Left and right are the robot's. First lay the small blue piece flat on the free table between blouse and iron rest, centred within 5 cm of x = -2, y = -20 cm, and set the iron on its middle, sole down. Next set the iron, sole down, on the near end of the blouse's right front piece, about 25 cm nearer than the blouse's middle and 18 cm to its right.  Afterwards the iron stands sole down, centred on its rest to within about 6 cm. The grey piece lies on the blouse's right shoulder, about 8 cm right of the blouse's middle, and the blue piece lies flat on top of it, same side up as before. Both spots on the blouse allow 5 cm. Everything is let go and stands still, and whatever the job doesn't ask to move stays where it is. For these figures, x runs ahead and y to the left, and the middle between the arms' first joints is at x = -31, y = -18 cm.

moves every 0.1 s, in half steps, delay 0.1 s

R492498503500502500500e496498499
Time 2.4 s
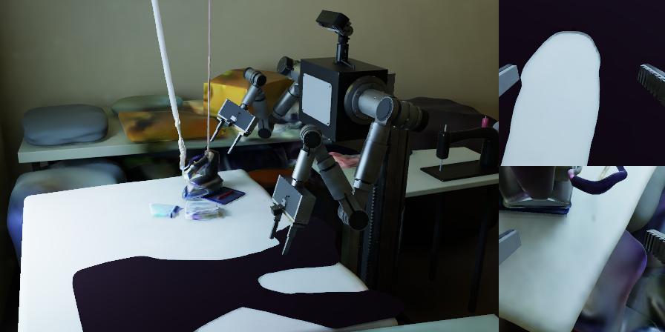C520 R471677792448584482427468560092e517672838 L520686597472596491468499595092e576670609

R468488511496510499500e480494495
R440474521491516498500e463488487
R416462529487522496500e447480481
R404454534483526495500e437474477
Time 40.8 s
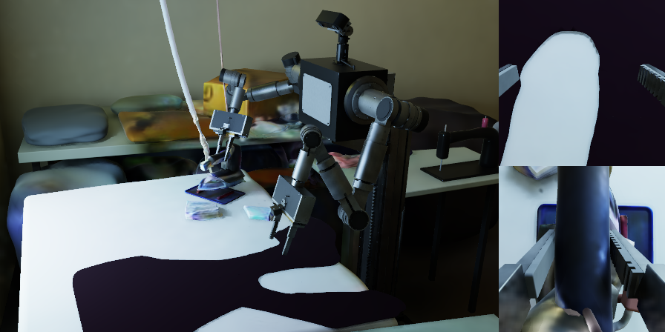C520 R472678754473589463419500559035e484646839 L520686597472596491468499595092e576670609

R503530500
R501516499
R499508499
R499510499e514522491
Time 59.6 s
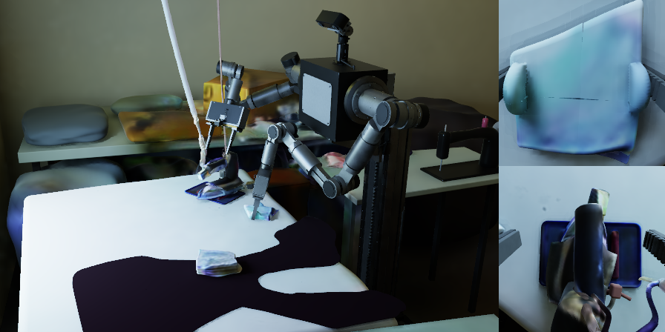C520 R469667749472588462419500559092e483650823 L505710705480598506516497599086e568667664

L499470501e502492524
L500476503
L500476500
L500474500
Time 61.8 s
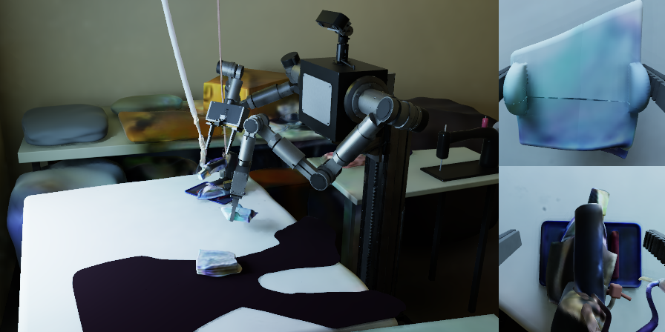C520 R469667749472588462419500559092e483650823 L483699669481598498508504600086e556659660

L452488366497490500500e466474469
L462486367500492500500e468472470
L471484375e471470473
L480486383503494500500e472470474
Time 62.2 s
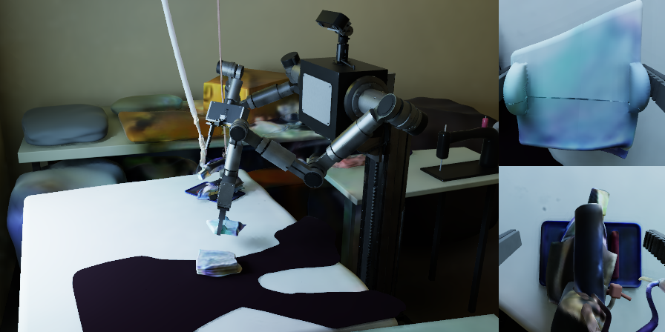C520 R469667749472588462419500559092e483650823 L475696641481598497504504600086e549653654

L487488396504494501500e474470476
L491488410504496501500e475470480
L494490421504498501500e477470481
L499492436506498503500e481474485
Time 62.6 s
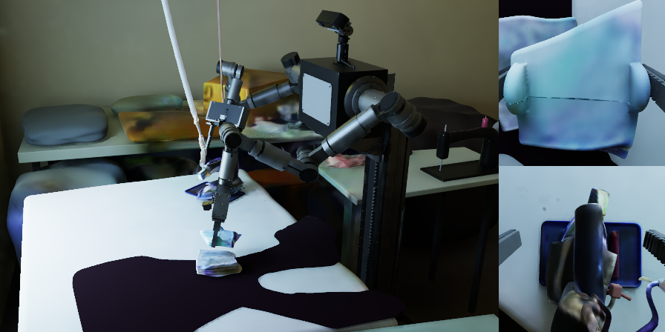C520 R469667749472588462419500559092e483650823 L473695622481598499501501600086e545648650

L501492449507498501500e484476488
L500494465506500503500e487480491
L500496476e491486495
L501498484503500500500e496492496
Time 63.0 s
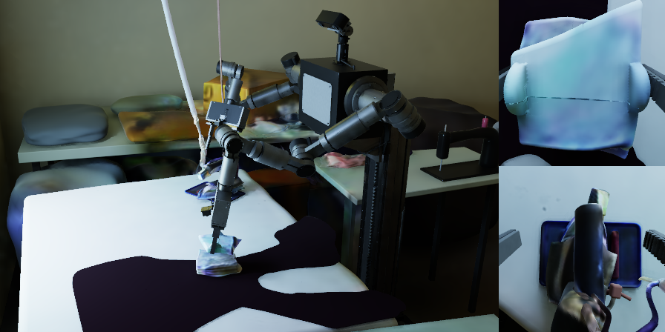C520 R469667749472588462419500559092e483650823 L473694612480598503501497600086e541643647

L500498494e496494496
hold
hold
hold
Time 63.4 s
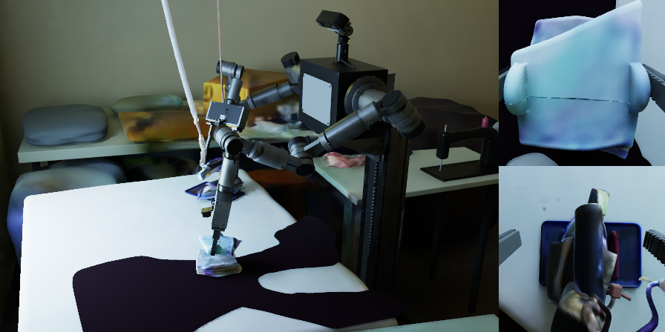C520 R469667749472588462419500559092e483650823 L474694611480598504501496600086e541642646

hold
L499512501
L500524500
L500528500
L500528500
L501528501
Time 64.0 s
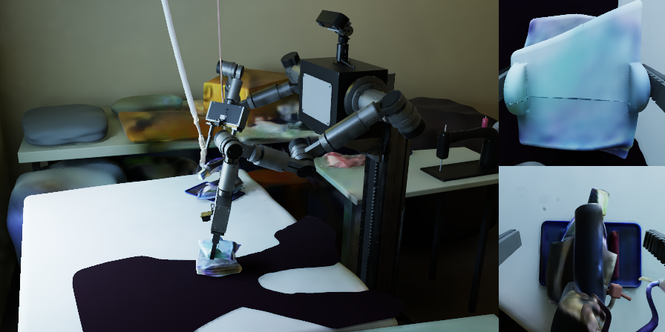C520 R469667749472588462419500559092e483650823 L473698611480598504501496600086e542644647

L501520501
L500514500e508514491
L500510500e508514491
L501508499500500500514
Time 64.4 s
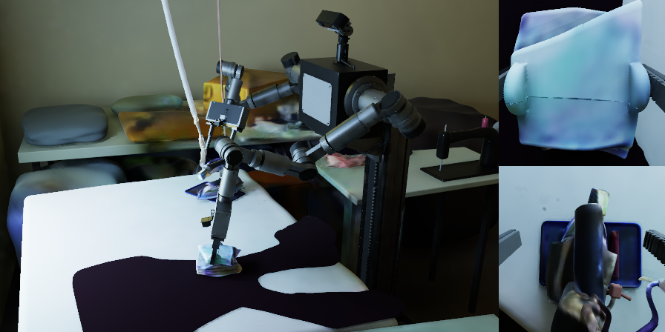C520 R469667749472588462419500559092e483650823 L473702611480598504501496600086e543646646

L500502500500500500506
hold
hold
hold
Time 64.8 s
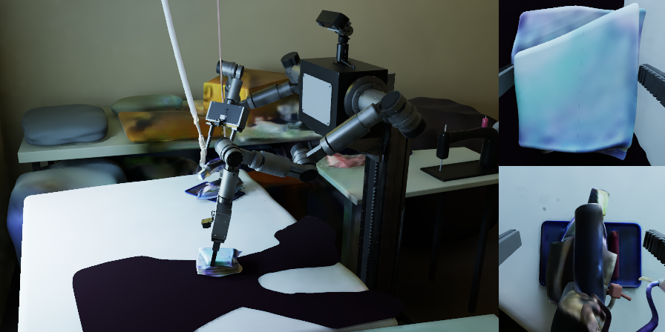C520 R469667749472588462419500559092e483650823 L473702611480598504501496600092e543647645

hold
L500488500
L500476500
L500472500
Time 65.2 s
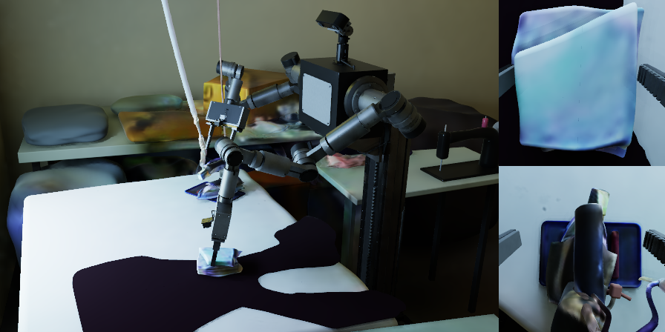C520 R469667749472588462419500559092e483650823 L474700611480598504501496600092e543646645

L500470500
L500472500
L499472499
L500472500
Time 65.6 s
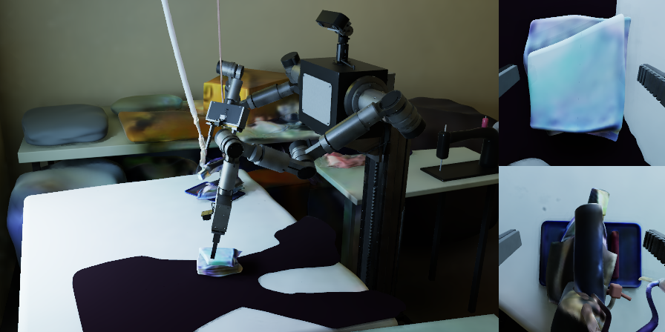C520 R469667749472588462419500559092e483650823 L474695611480598504501496600092e542644645

L500470500
L499482501e500502489
L499494499e502506489
L500502500
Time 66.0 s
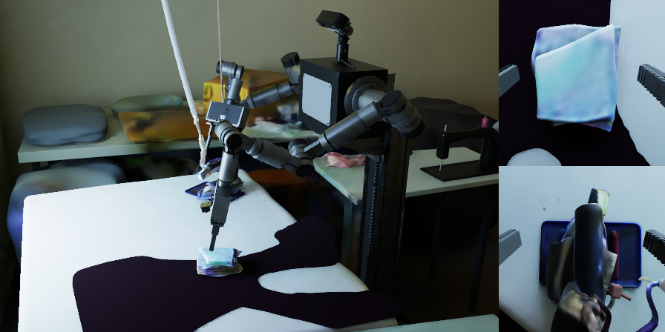C520 R469667749472588462419500559092e483650823 L473690611480598504501496600092e541642644

hold
hold
hold
hold
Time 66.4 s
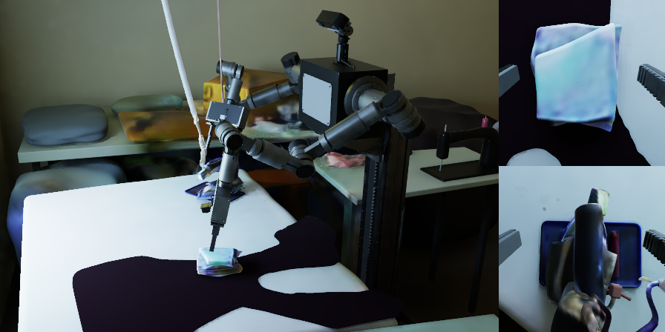C520 R469667749472588462419500559092e483650823 L473690611480598504501496600092e541643644

hold
hold
hold
hold
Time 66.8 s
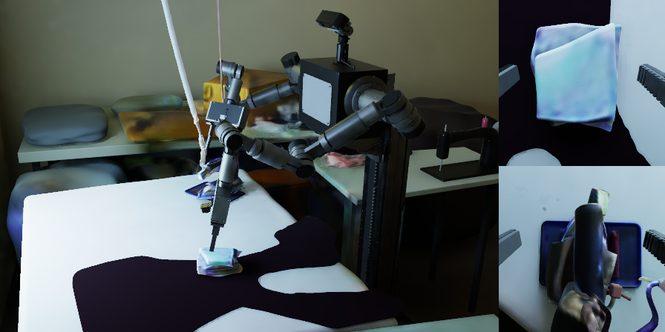C520 R469667749472588462419500559092e483650823 L473690611480598504501496600092e541643644

hold
hold
hold
hold
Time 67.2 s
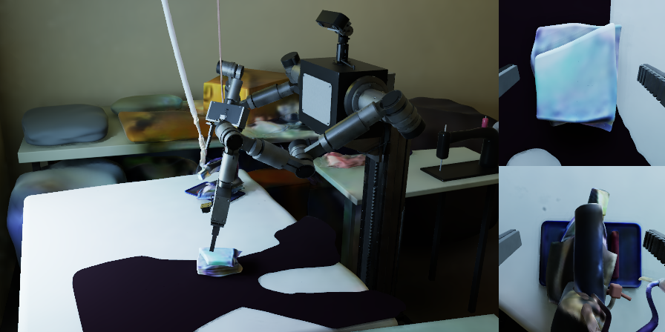C520 R469667749472588462419500559092e483650823 L473690611480598504501496600092e541643644

done
